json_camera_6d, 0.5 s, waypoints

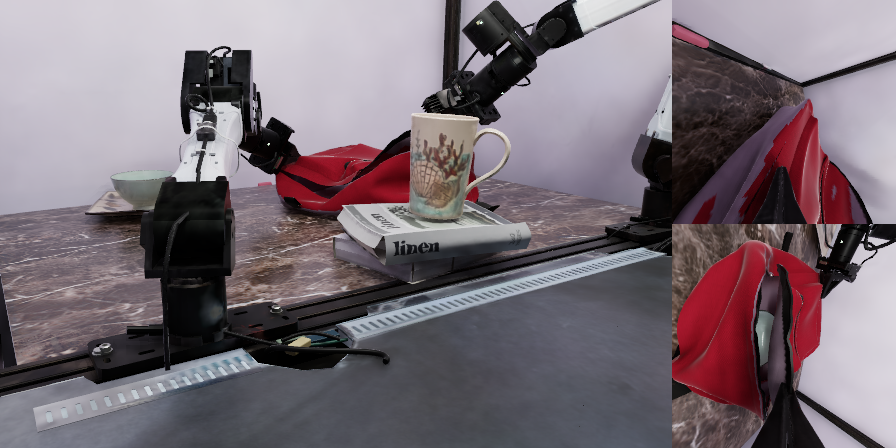R 196 -183 1098, -58 48 66, -44 -86 24, 1. L -84 -145 1269, 56 15 82, 49 -85 -17, 0. Camera 269, -1 -97 -25
{"right": {"position": [0.196, -0.183, 1.098], "rotation": [-0.686, 0.156, -0.710, -0.444, -0.863, 0.240], "gripper": 0.001}, "left": {"position": [-0.084, -0.145, 1.269], "rotation": [-0.673, -0.496, 0.549, 0.489, -0.855, -0.174], "gripper": 0.000}}

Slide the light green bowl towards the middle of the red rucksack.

{"right": {"position": [0.192, -0.188, 1.098], "rotation": [-0.693, 0.133, -0.709, -0.419, -0.874, 0.245], "gripper": 0.000}, "left": {"position": [-0.074, -0.140, 1.266], "rotation": [-0.658, -0.488, 0.573, 0.483, -0.858, -0.175], "gripper": 0.000}}
